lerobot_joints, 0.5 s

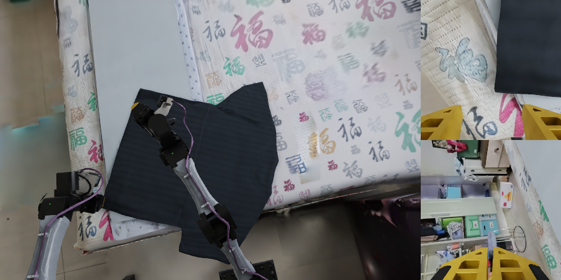R joints 19 143 130 -2 -13 83, 657 -9 248, 82 52 -24, -17 -18 -97, 0. L joints -7 112 89 -60 2 16, 394 225 110, 12 -5 -99, -40 -92 0, 44. Camera 285 -187 1200, 21 -5 -98, -20 -98 1
{"right_j1.pos": 19.3, "right_j2.pos": 142.7, "right_j3.pos": 129.9, "right_j4.pos": -1.6, "right_j5.pos": -12.9, "right_j6.pos": 83.4, "right_grip.pos": 0, "left_j1.pos": -7.1, "left_j2.pos": 112.2, "left_j3.pos": 89.2, "left_j4.pos": -60.0, "left_j5.pos": 2.3, "left_j6.pos": 16.1, "left_grip.pos": 47}

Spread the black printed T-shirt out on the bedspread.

{"right_j1.pos": 19.3, "right_j2.pos": 142.7, "right_j3.pos": 129.9, "right_j4.pos": -1.6, "right_j5.pos": -12.9, "right_j6.pos": 83.4, "right_grip.pos": 1, "left_j1.pos": -8.8, "left_j2.pos": 120.0, "left_j3.pos": 88.2, "left_j4.pos": -51.5, "left_j5.pos": 1.8, "left_j6.pos": 14.5, "left_grip.pos": 49}
